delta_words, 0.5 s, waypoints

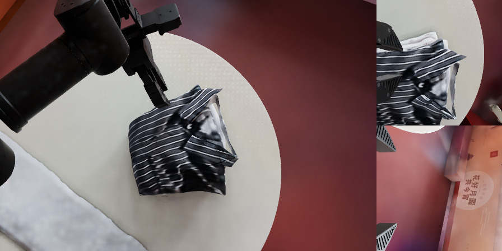R 444 781 138, 6 60 80, 100 1 -8, 108. L -60 801 392, 31 93 -21, 17 -27 -95, 41. Camera 957, 0 93 37, 100 0 0

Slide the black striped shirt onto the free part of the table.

L right 2 down 17 near 10 tipaway 0 close 1
